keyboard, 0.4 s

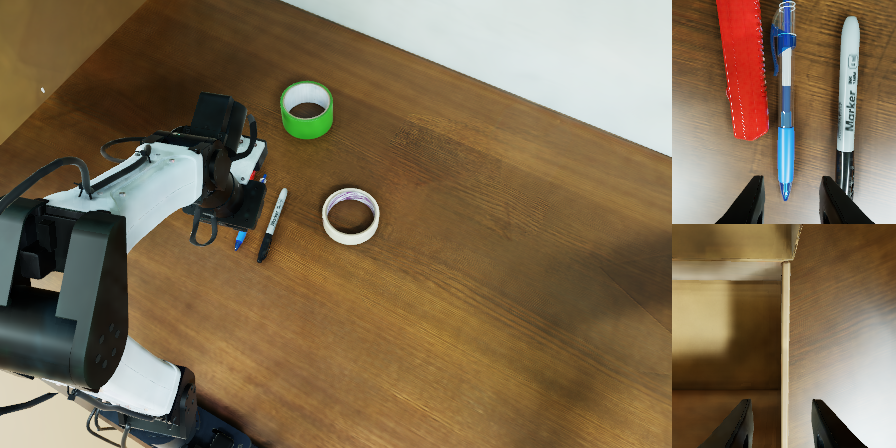R 696 657 35, 21 97 15, 59 0 -81, 30. L -145 745 414, 7 96 26, 97 -1 -25, 27. Camera 811, 0 88 47, 100 0 0

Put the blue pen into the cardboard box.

R> d10 f41 w4 x1 L> d4 f28 w10 x1
